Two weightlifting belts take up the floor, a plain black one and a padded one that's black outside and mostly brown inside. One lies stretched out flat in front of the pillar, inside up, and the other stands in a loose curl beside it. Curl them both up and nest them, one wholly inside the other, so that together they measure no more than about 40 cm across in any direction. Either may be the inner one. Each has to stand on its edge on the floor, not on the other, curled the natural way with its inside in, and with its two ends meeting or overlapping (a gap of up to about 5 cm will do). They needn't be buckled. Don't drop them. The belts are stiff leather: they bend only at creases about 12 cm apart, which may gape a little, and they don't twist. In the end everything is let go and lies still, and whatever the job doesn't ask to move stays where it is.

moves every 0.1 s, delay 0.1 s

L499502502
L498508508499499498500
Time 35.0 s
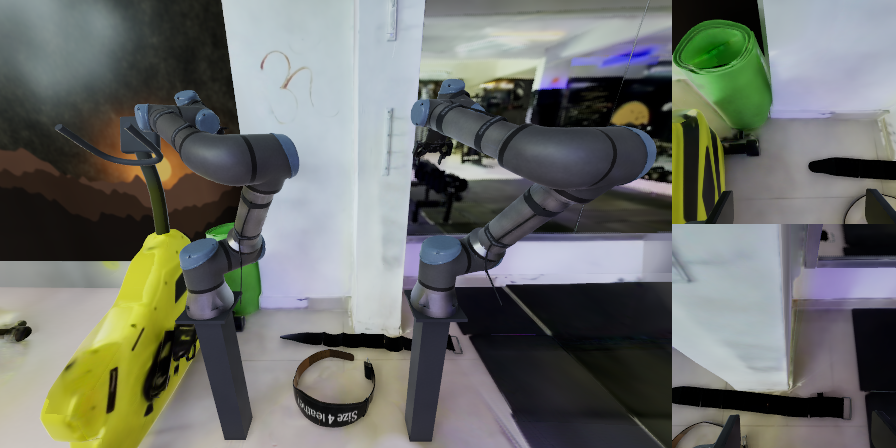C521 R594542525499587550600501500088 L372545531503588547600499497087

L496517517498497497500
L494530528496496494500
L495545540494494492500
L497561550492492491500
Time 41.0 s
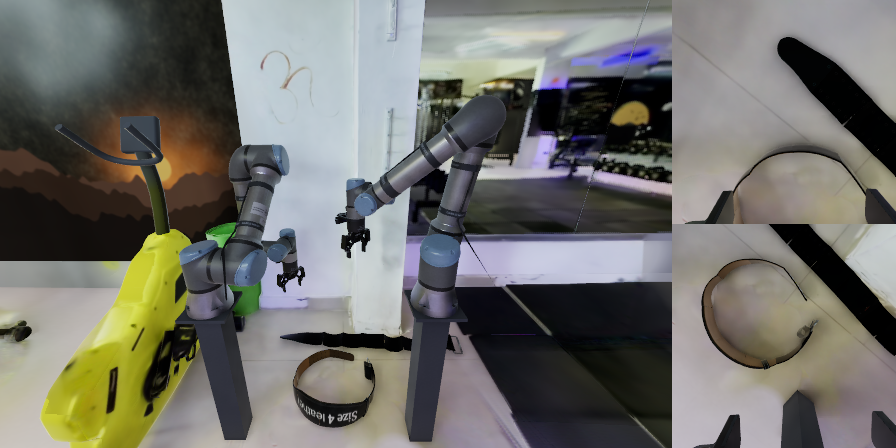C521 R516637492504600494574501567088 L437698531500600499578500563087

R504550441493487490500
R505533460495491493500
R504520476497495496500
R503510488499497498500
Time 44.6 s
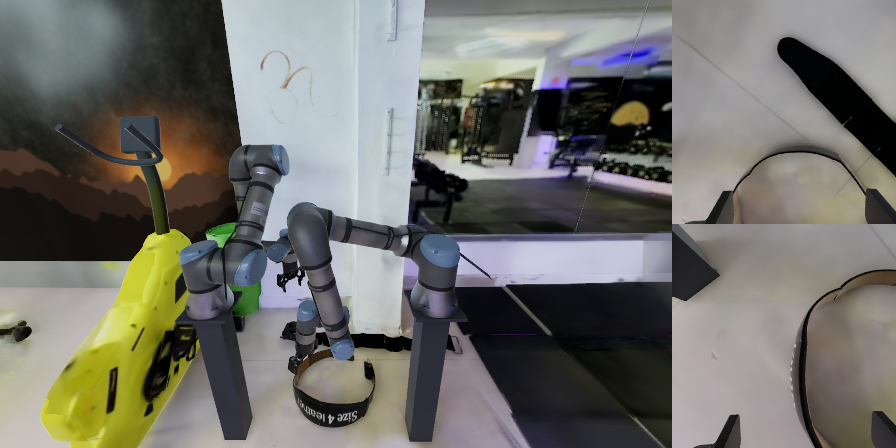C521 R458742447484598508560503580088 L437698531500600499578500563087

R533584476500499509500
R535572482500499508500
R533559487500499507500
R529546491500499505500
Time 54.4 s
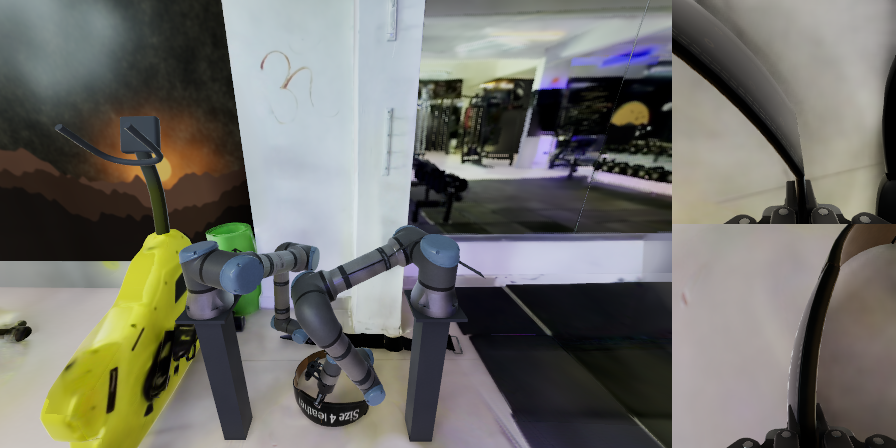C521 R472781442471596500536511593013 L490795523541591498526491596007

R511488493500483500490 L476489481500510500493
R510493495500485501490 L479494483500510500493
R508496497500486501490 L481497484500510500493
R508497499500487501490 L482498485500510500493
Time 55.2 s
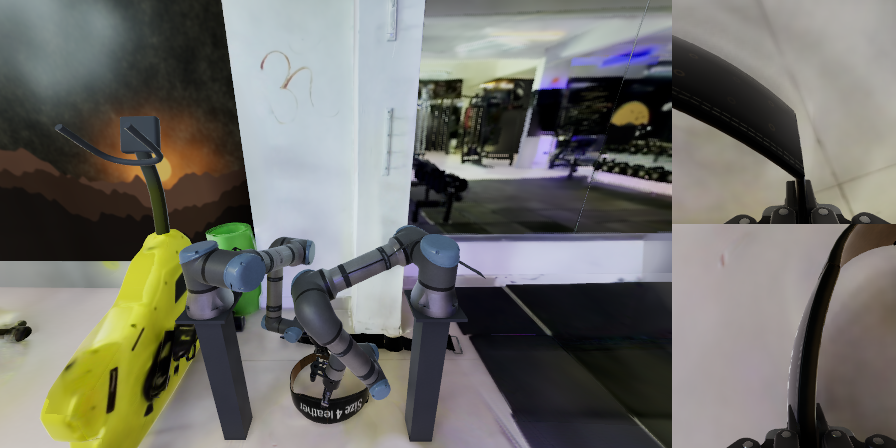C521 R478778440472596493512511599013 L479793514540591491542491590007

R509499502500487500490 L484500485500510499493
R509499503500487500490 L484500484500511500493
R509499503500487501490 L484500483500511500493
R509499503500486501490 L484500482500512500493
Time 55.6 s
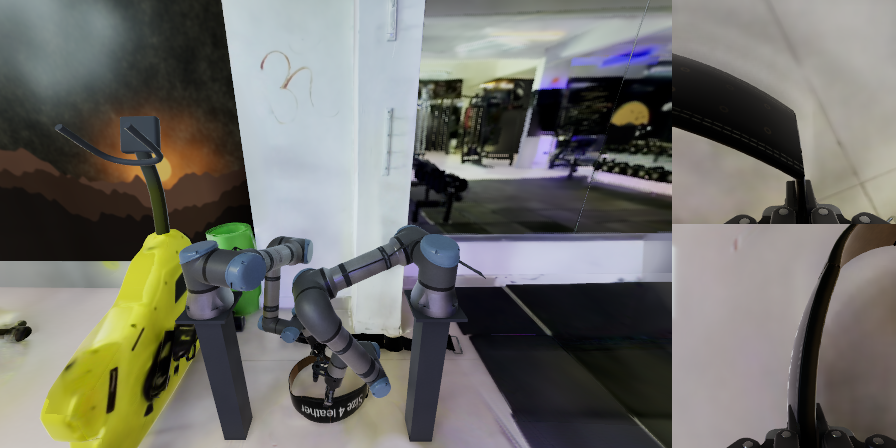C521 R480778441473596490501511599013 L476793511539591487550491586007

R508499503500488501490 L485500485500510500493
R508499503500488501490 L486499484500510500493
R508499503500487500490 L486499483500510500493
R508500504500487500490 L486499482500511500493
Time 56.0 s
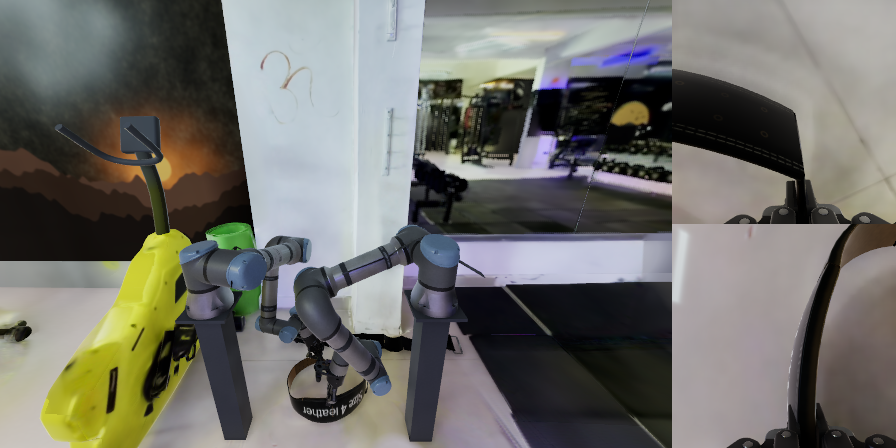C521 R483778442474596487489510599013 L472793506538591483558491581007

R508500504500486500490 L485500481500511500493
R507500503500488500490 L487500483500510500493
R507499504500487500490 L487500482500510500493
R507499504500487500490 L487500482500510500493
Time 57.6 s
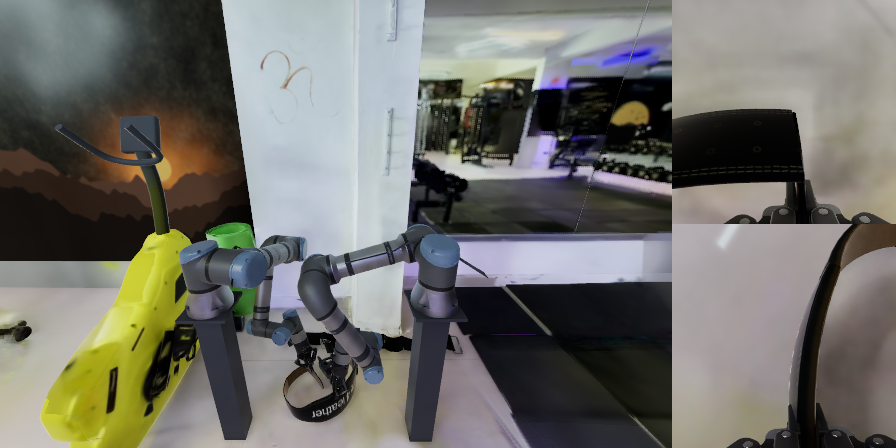C521 R490779449483596477446511583013 L460792491532591473578490562007

R496499519500485501490 L496501495500504500493
R495498521500484501490 L499501497500504500493
R494498521500485501490 L500501498500505500493
R493498522500485501490 L503501501500504500493
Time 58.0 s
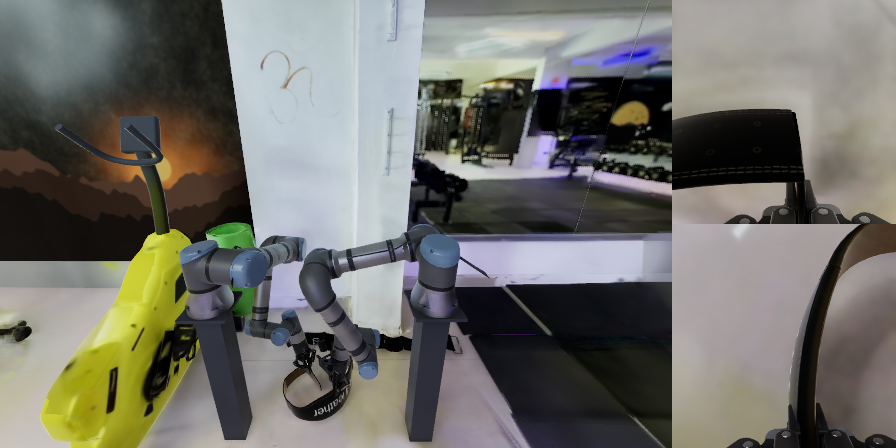C521 R490779454486596475436511576013 L459793490531591473580490559007

R491498523500485501490 L505500505500505500493
R490498523499484501490 L507500507500504500493
R489498523499484501490 L508500508500504500493
R489499523500484500490 L508500510500503500493
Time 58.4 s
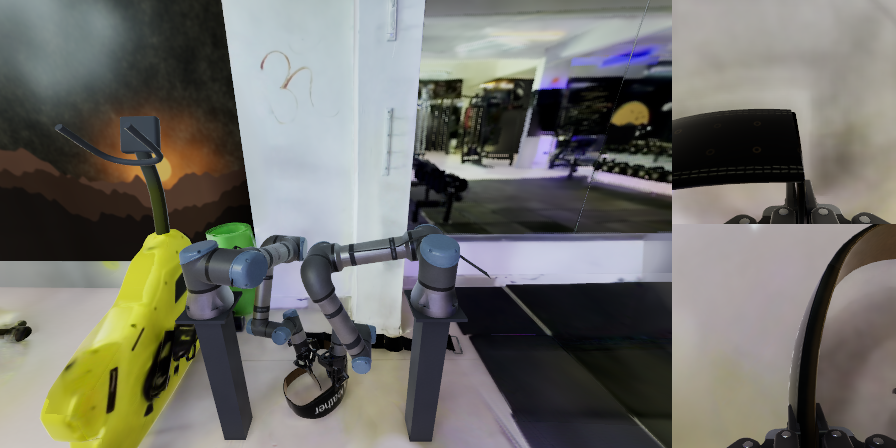C521 R489779459489596473426511567013 L460793491530591471582491557007

R488499524500484500490 L508500511
R488499524500484500490 L508500512
R488499524500484501490 L508500513
R490499519500488501490 L507500510
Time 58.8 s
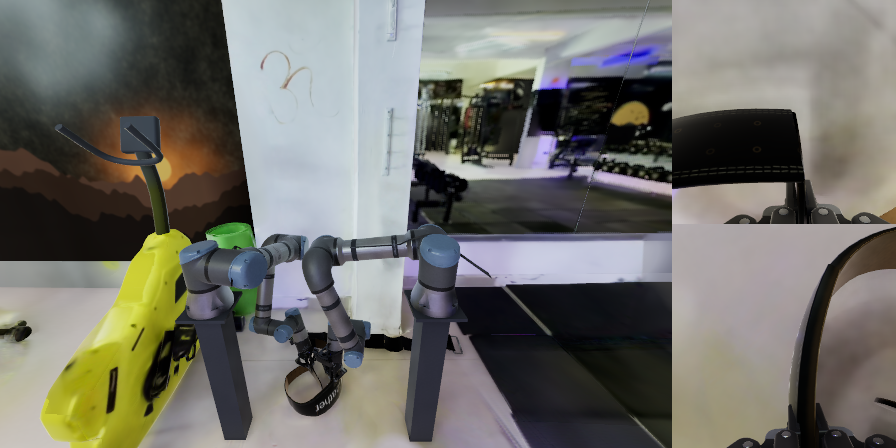C521 R487779464494596471418511556013 L461793493530591471583491555007

R490499519500488501490 L506500512500499500493
R490499519500489501490 L505501512500497500493
R490500520500488501490 L504501513500496500493
R491500520500489501490 L504502514500496500493
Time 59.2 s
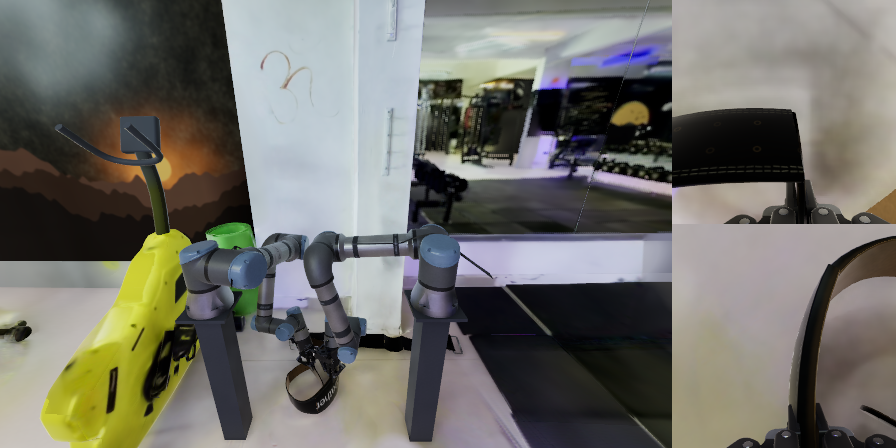C521 R486779468496596471413511548013 L463793496530591471582491556007

R491500520500489501490 L503502514500496500493
R492500517500491500490 L502501512500496500493
R493501516500492500490 L502502511500497500493
R494502514500493500490 L502503510
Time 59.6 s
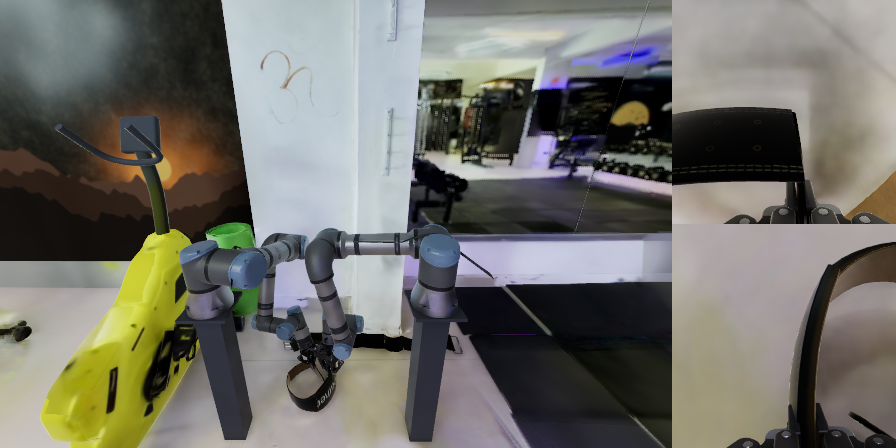C521 R484779472499595470409511540013 L463793499531591472580491559007

R495502513500494501490 L502503510500498499493
R495503513500494501490 L501504509
R495502512500495501490 L501504507500498499493
R495502511500495501490 L501504505
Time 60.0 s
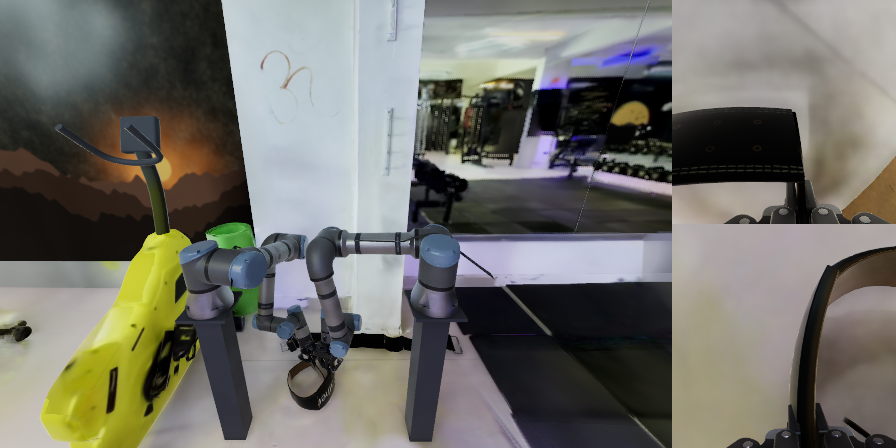C521 R484780475500595470407511535013 L464794501531591473580490560007

R496502510500496500490 L501504504
R496502509501496500490 L501504503500498500493
R496501509501496500490 L500504503
R496501508501497501490 L500503502
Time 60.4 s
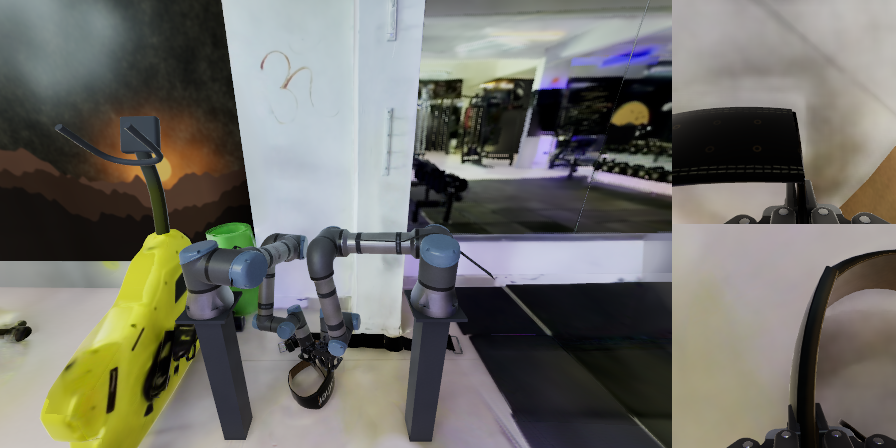C521 R484781477502595470406512532013 L464795503532591473579490561007

R496501508500497501490 L500503502
R496500507 L500503502
R496500507 L500503501
R496500506500498501490 L500503501
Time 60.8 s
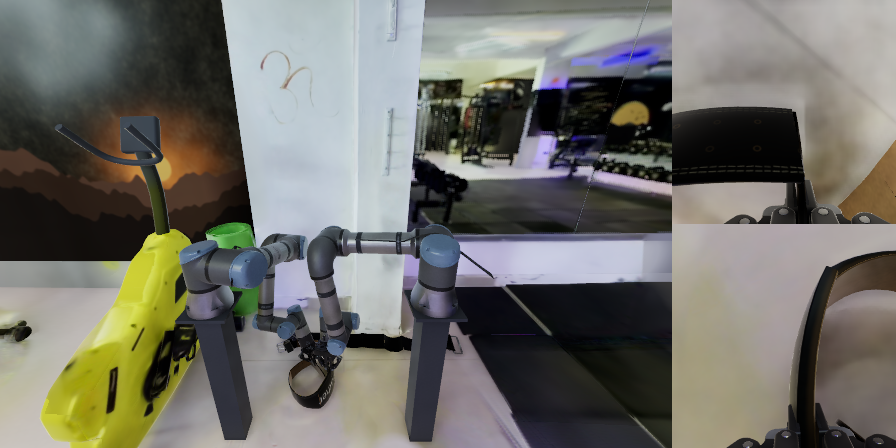C521 R484781478502595470405511530013 L464795504532591474578490561007

R496500505 L500503501500499500493
R496501505500498501490 L500503501
R497501505500498500490 L500503501
R497501506500498500490 L500503501
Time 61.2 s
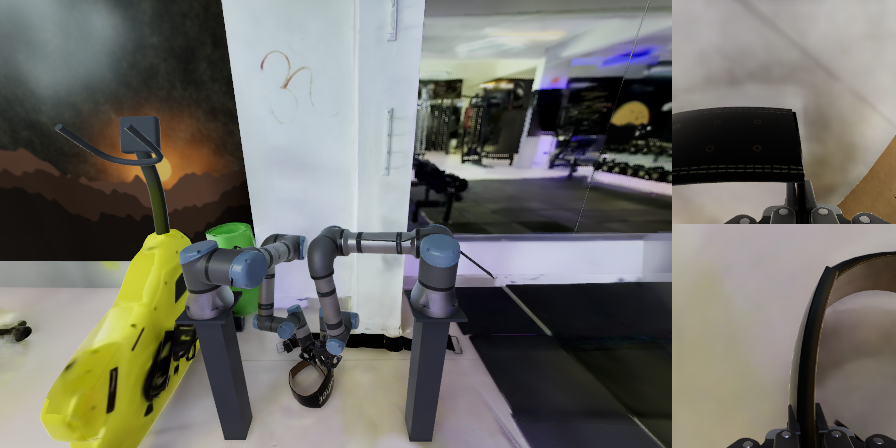C521 R483782479502595470405511529013 L464795504532591474578490562007

R498501506500498500490 L500503501
R498501506501498500490 L500503501499499500493
R498501506501498500490 L500503501
R497500505 L500503500
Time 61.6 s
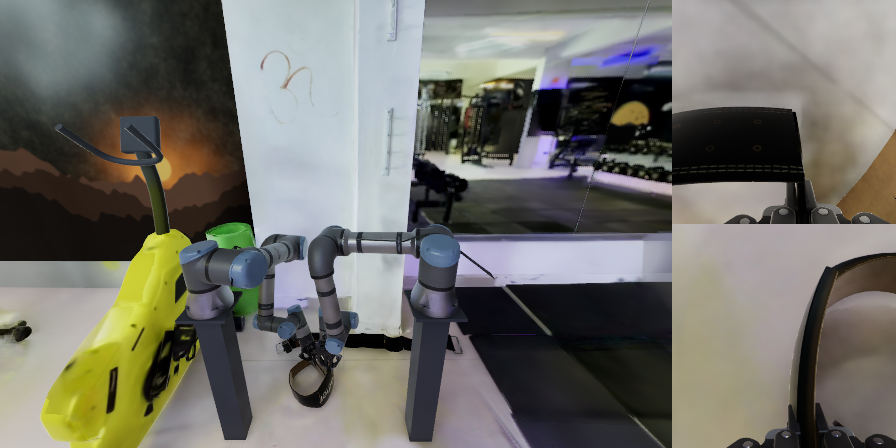C521 R483782480503595470404512527013 L464796505532591474578490562007

R497500504 L500502499
R497500503 L500502499
R497499503 L499501498
R497499502 L499501498
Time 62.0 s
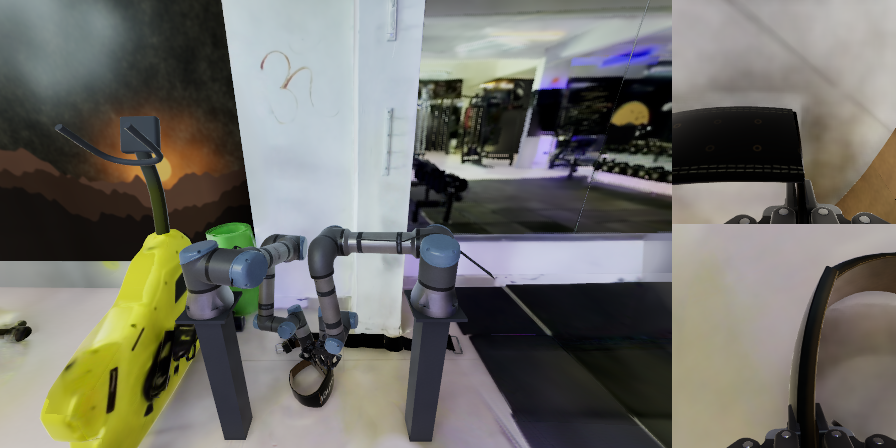C521 R483782481504596471404512526013 L464796505533591474577490563007

R498499502
R498499502
R498499501
R498499501
hold
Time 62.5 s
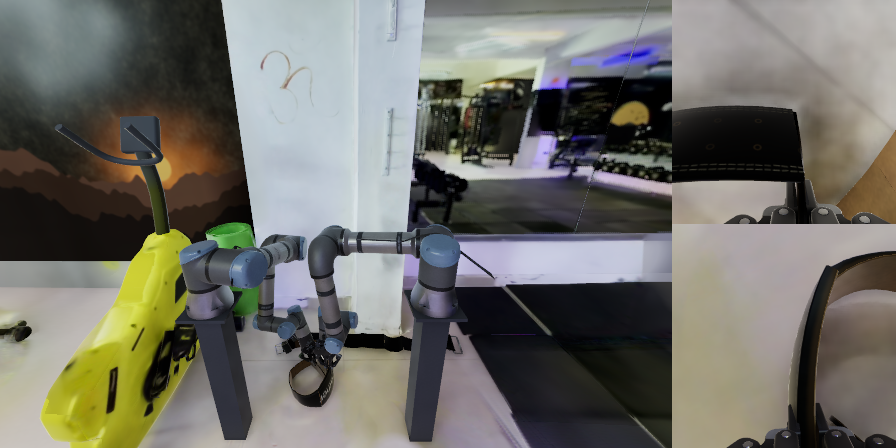C521 R483782481503596471404511526013 L464796505533591473577491563007

hold
hold
hold
hold
L500500501501500500525
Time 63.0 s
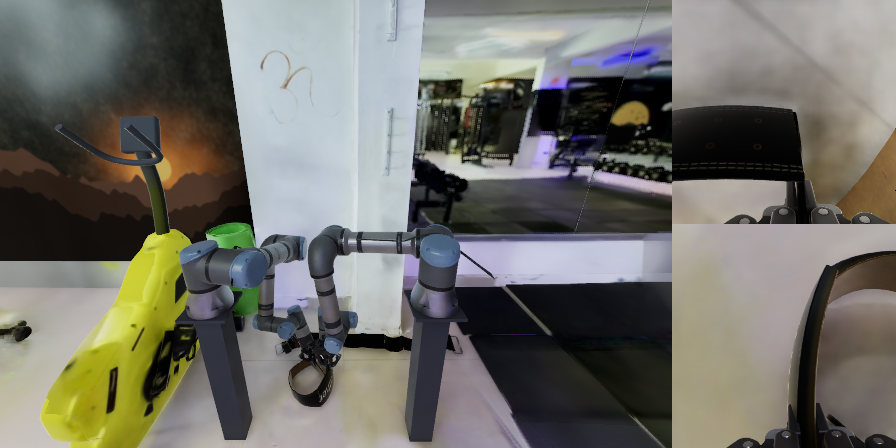C521 R482782481503596471404511526013 L464796505532591473577491563007

L501500501501500500525
L501499501500500500525
L501499500500500500525
L493479505500500500516
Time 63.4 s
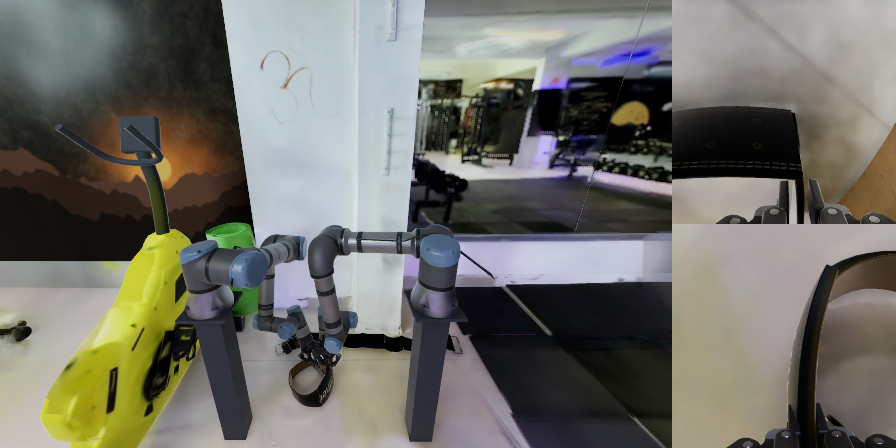C521 R482782481503596471404511526013 L464796505533591474577490563030

L485458511
L481453520500493503500
L478454527501485506500
L480465527501480509506
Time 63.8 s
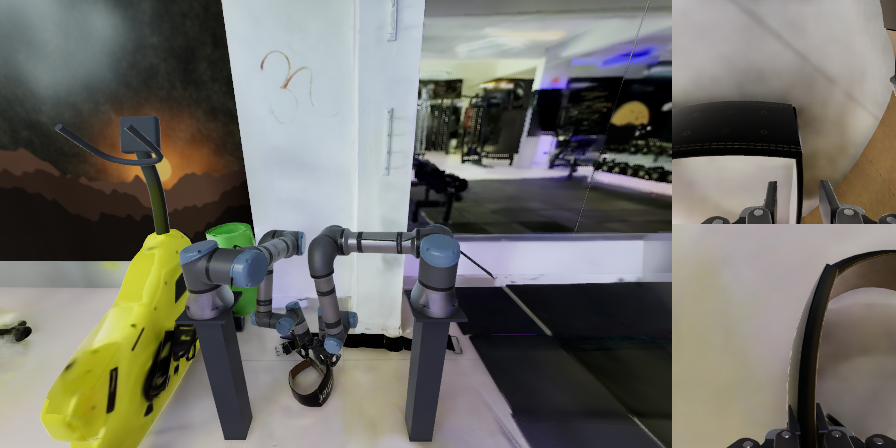C521 R482782481503596471404511526013 L461788507532591474576491565032

L482476527502477510506
L486484523502479509506
L488488522502479509509
L488490522502478509505
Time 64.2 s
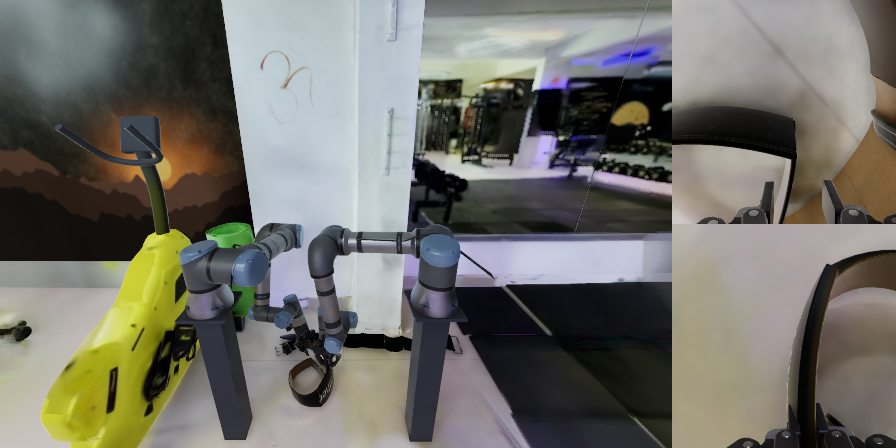C521 R482782481503596471404511526013 L457782513529594481563496577038

L490492519501480508500
L489492520501480509506
L489492520501479509500
L490493519502481508500
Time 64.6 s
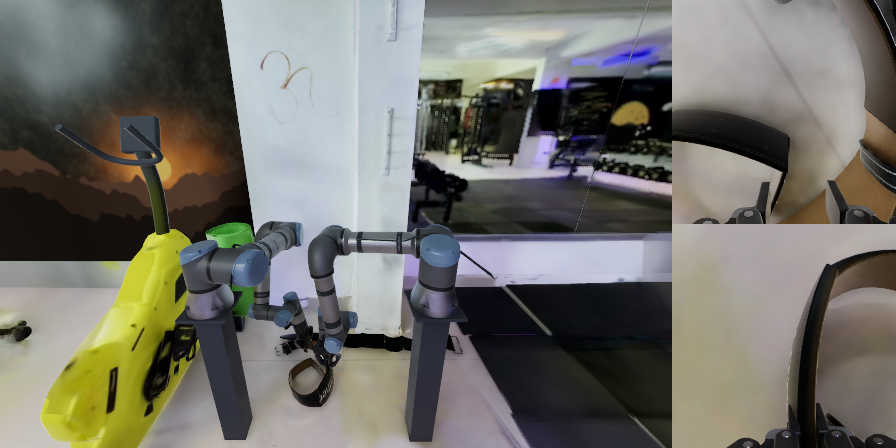C521 R482782481503596471404511526013 L454781517524596486549500587041

L490493519502481508505
L489494520502482508500
L488494521502482508500
L490495518501486507500
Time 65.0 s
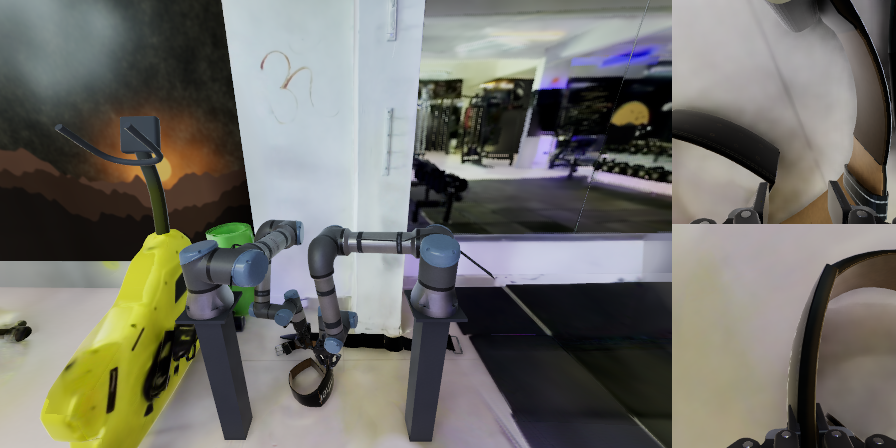C521 R482782481503596471404511526013 L451779521519598491535502594045

L489496519501486506500
L489497520501487506500
L488498521501487506500
L486498522501486506500
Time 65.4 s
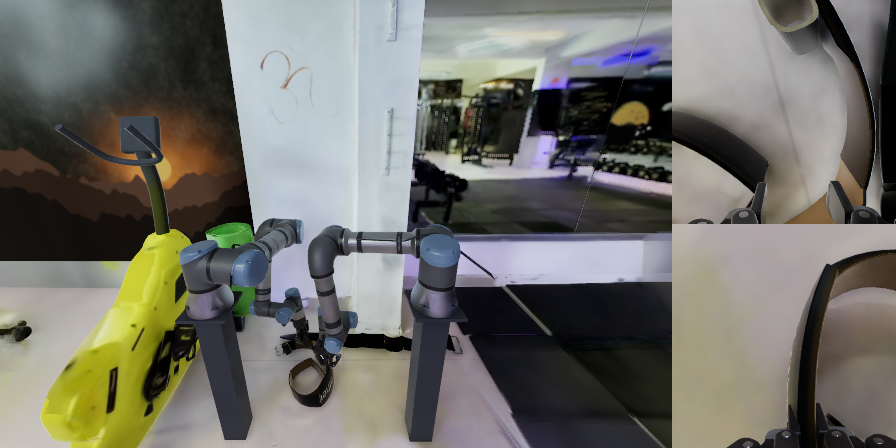C521 R482782481503596471404511526013 L449779525515599494524503597046

L488498519501489505500
L488499519501489504500
L488499519501490504500
L488499519501490504500
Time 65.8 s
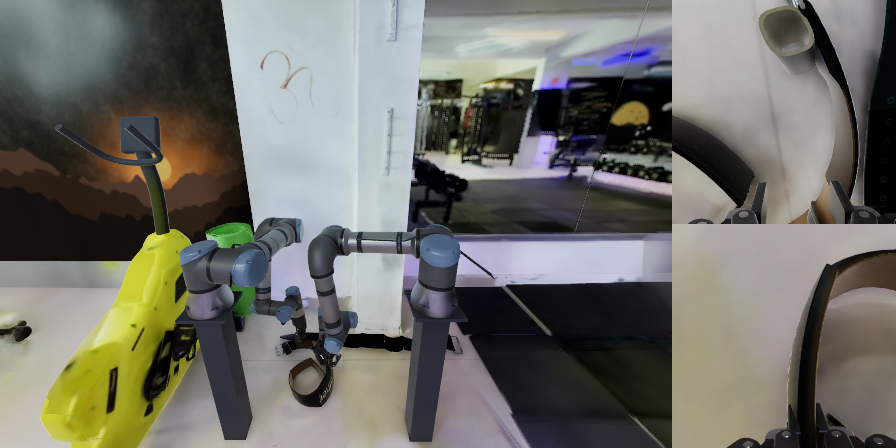C521 R482782481503596471404511526013 L446779529511599495514503599046

L489499519501490504500
L489499518501490504500
L490499517501491504500
L491499515501493503500
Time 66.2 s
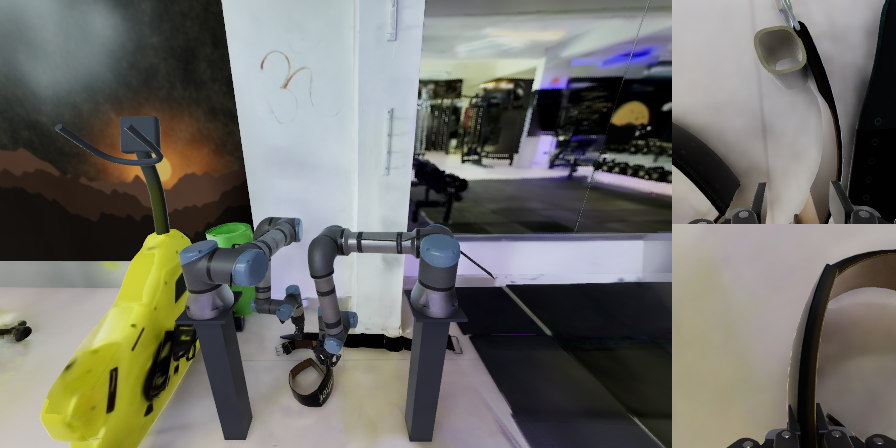C521 R482782481503596471404511526013 L443779533508600497506503600046

L492499514501493503500
L493499513501494503500
L494499512500494502500
L494499511500495502500
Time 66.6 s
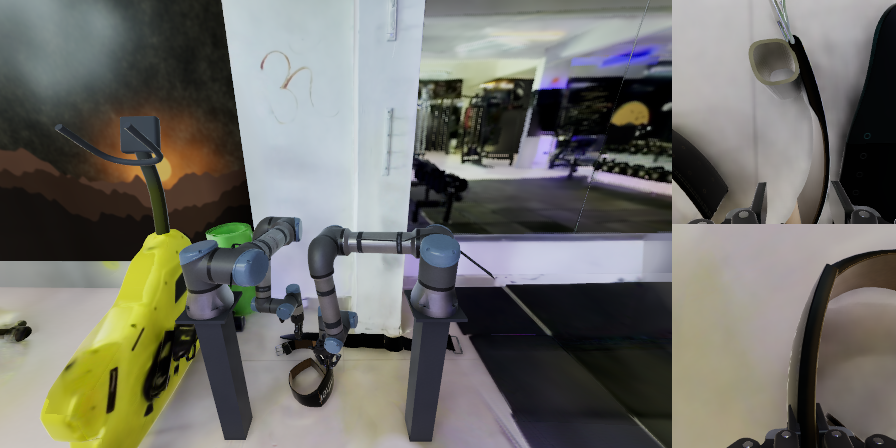C521 R482782481503596471404511526013 L441779535506600498500502600046

L494498511500495502500
L495498510501496502500
L495498509501496502500
L496499509501496501500
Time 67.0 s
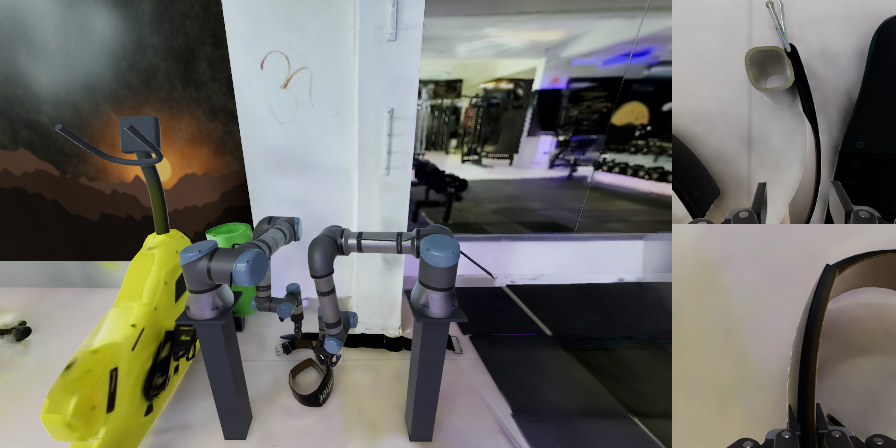C521 R482782481503596471404511526013 L440779537504600498497502600046

L496499508501497501500
L496499508500497501500
L496499507
L497499507500497501500
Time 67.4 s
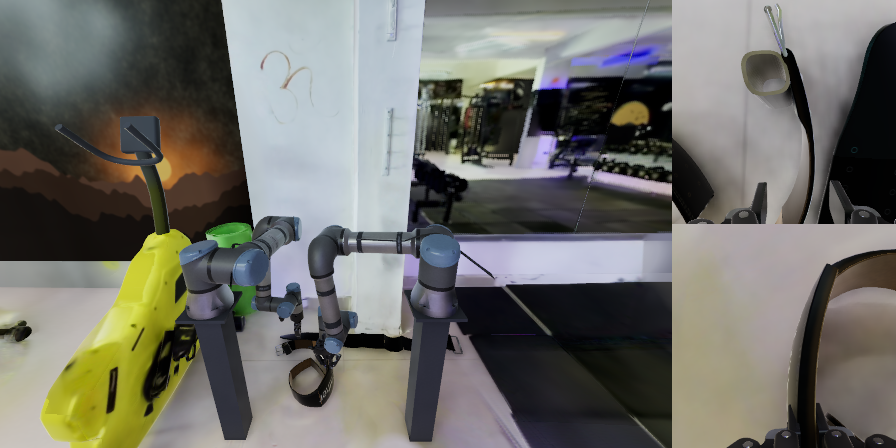C521 R483782481503596471404511526013 L439779538503600498494502600046

L497499507
L497499507
L497499507501498501500
L497499507501498501500
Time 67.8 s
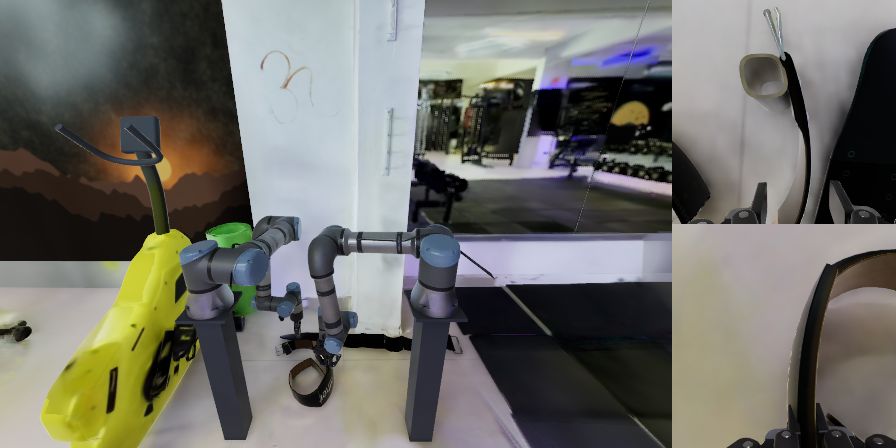C521 R483782481503596471404511526013 L438779539502600498492502600046

L497499507501497501500
L497499507501497501500
L497499507
L497499506
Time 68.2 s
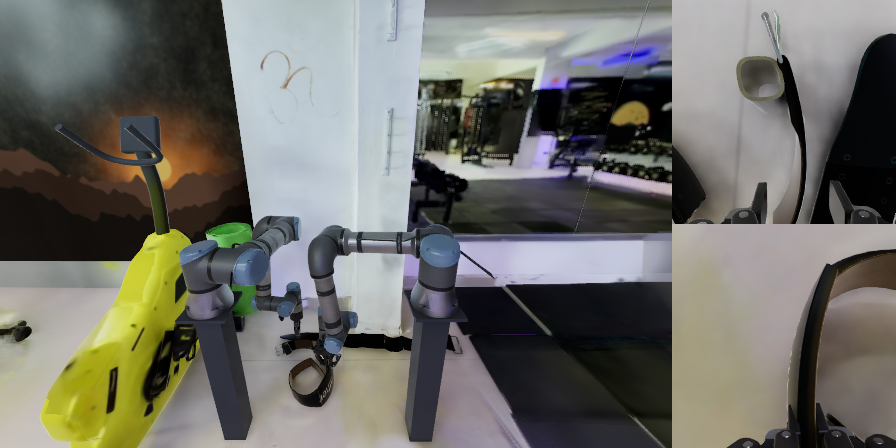C521 R482782481503596471404511526013 L438779540502600499490501600046

L498499505
L499499504
L499499504
L499499504
L499499503
L500499503
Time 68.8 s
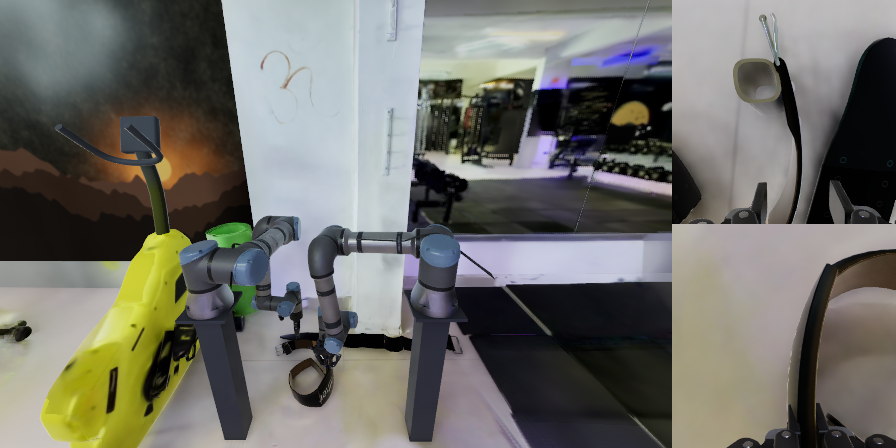C521 R482782481503596471404511526013 L437779541501600499489501599046

hold
hold
hold
hold
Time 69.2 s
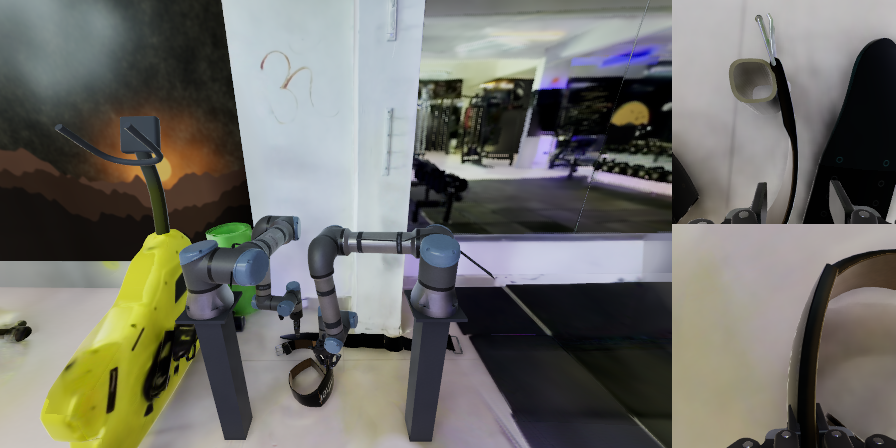C521 R482782481503596471404511526013 L437778541501600499489501599046

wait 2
L500506499499500500493
L500512500498501500493
L501517500498501500493
L500520498497501500490
L500520497498501500493
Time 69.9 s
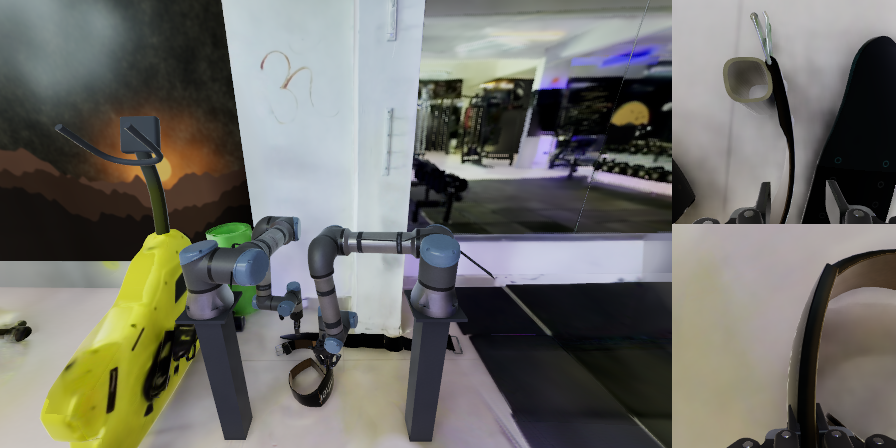C521 R482782481503596471404511526013 L437781542501600498490502599039

L500519497498501500495
L500518497498501500495
L500517497
L500516497
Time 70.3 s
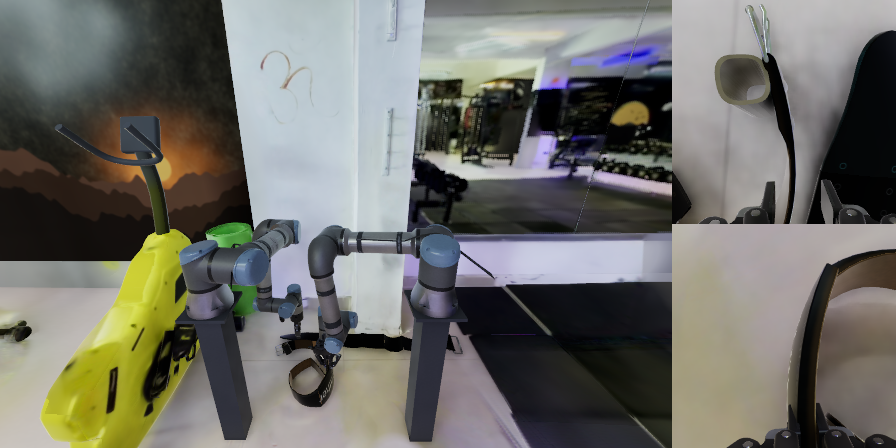C521 R482782481503596471404511526013 L438785542501600497491503600034

L500515497
L500512497
L500511497
L500510497
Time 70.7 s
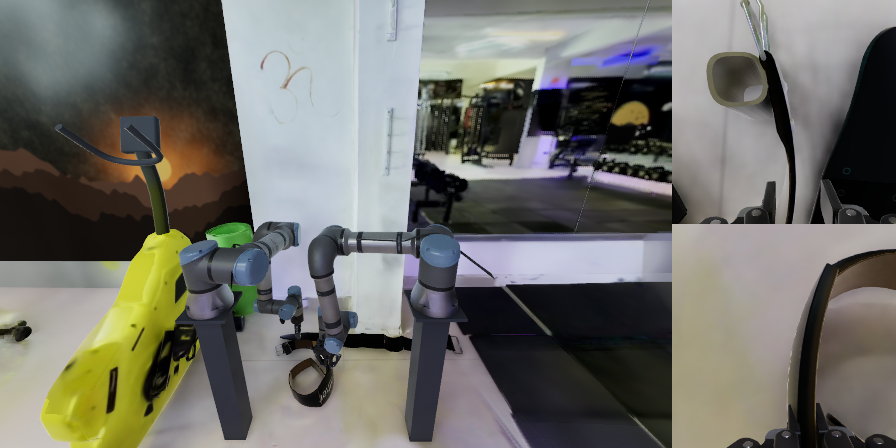C521 R482782481503596471404511526013 L438788542501600497491504600034

L500510497
L500510497
L500509497
L500509497
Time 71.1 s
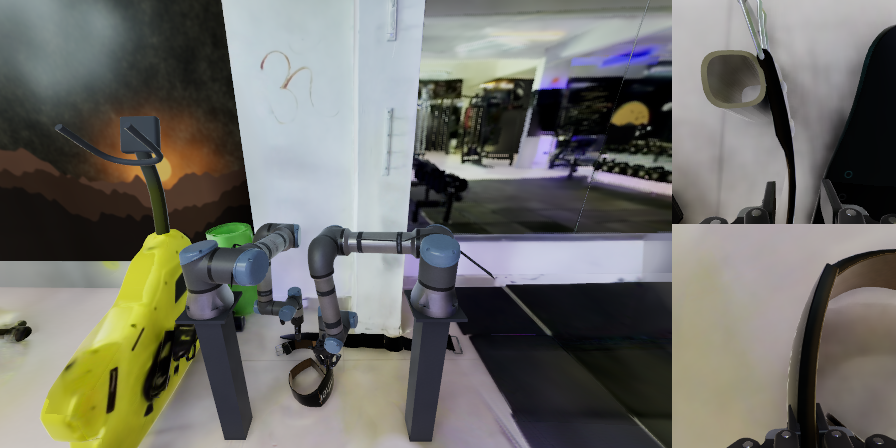C521 R482782481503596471404511526013 L438790542501600497491504600034

L500508496
L500507496
L500507496
L500507496
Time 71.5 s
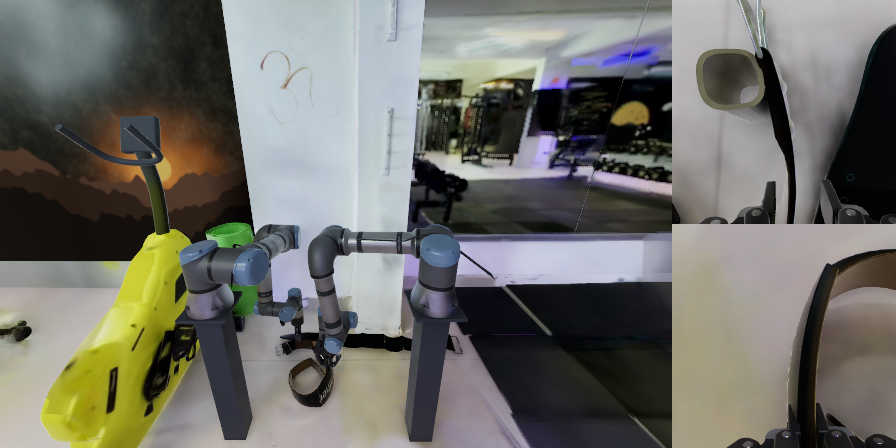C521 R482782481503596471404511526013 L438791542501600497491504600034

L500506496
L500506497
L500506497
L500506497
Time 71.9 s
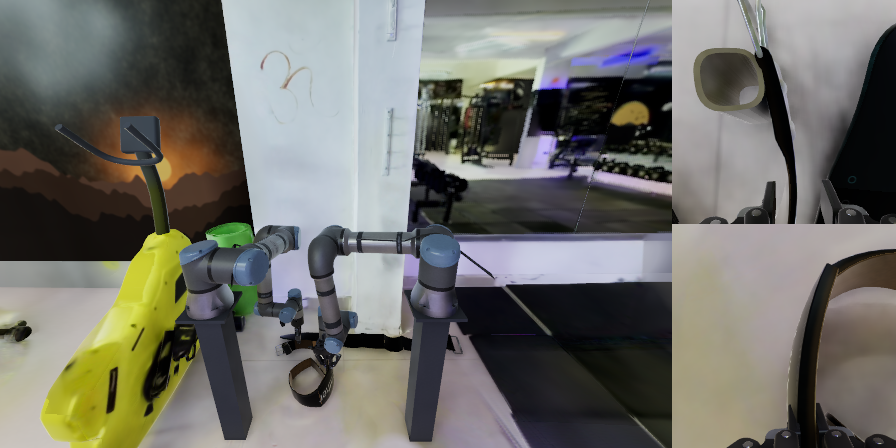C521 R482782481503596471404511526013 L438792542501600497491504600034

L500506496
L500506496
L500506496
L500504497499501499492
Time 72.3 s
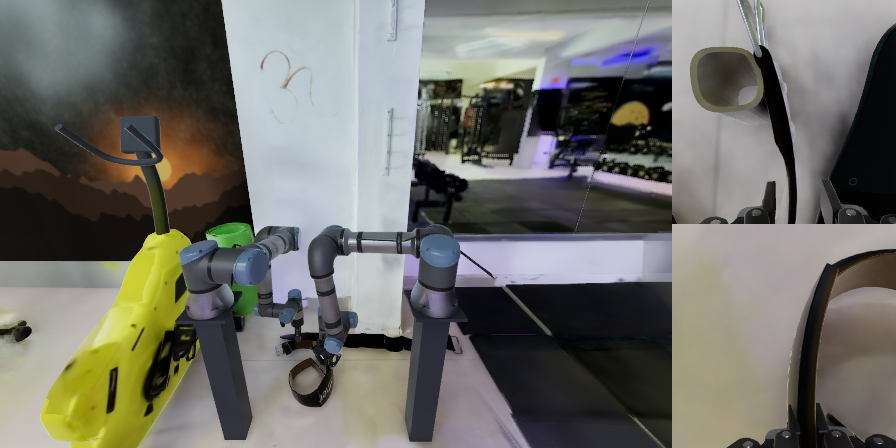C521 R482782481503596471404511526013 L438793542501600496491504600034

L500503497499501499492
L500502497499501500492
L500501497
L500501497499500500472
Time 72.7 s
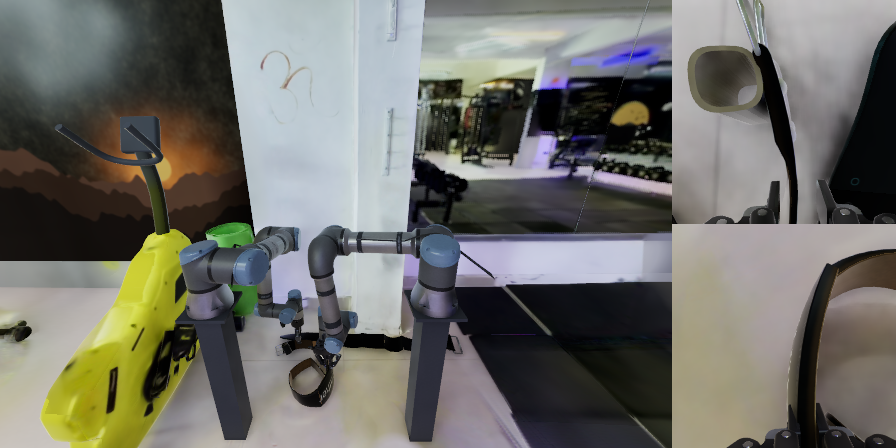C521 R482782481503596471404511526013 L438793542502600496492504600026

L500501498500500500475
L500501498500500500475
L500500499500500500475
L500500500500500500486
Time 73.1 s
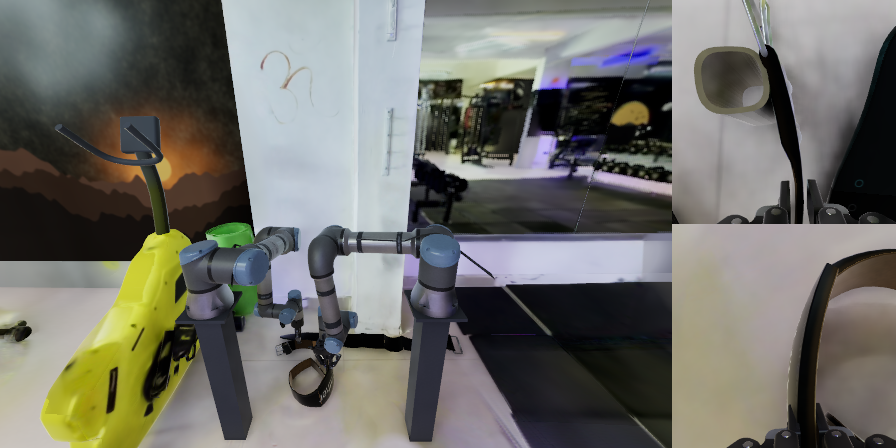C521 R483782481503596471404511526013 L438794541502600495492505600008

L500499501500500500493
L500499501500500500493
L500500501500500500493
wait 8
R502497502500498501490 L497495497501496500493
R505494505500496501490 L494491495501492501493
R507491507501495502490 L492486492502488501493
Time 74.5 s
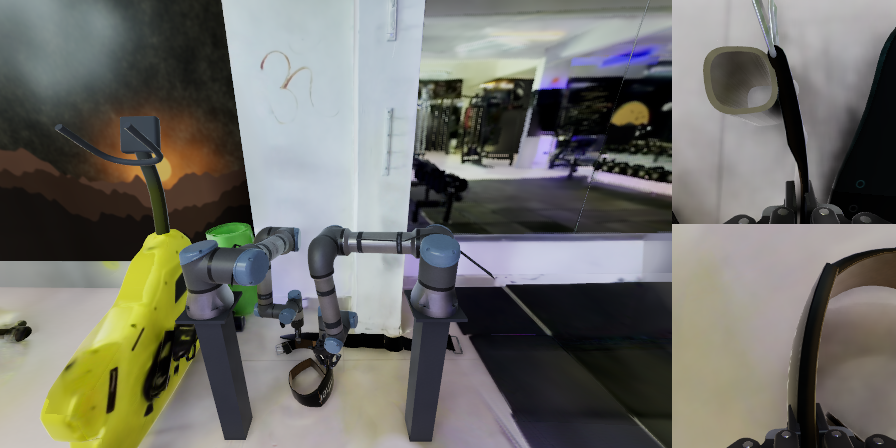C521 R483782481503596471404511525013 L437793540501600495489505599008

R507490509501495502490 L491484492502487501493
R508491512501495501490 L489486490501484501493
R508493514501494501490 L487489487501481501493
R508494515501495501490 L487492487501480500493
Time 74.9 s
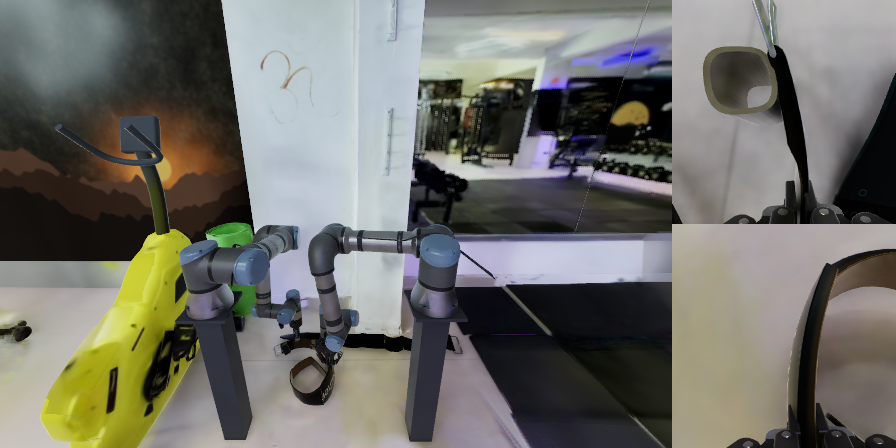C521 R485780483503596472403510521013 L435790538501600496479504598008

R508496517500495500490 L486495485501477500493
R508497519500495500490 L486497484501475500493
R508498517500496500490 L488498485500478500493
R507500518500496500490 L489499483500476500493
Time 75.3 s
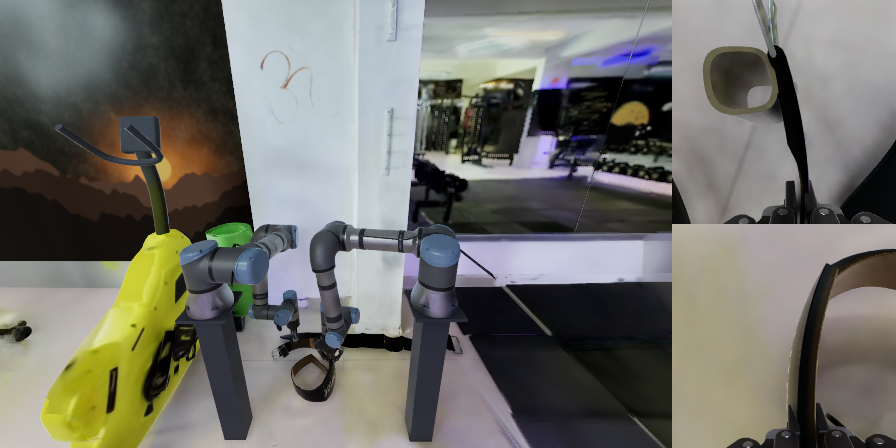C521 R486779487504596472402509517013 L432789535502600497461503592008

R506500519500497500490 L489500481500475500493
R505500517 L491500483500478500493
R504500518500497500490 L491500482500477500493
R504500520 L491500481500475500493
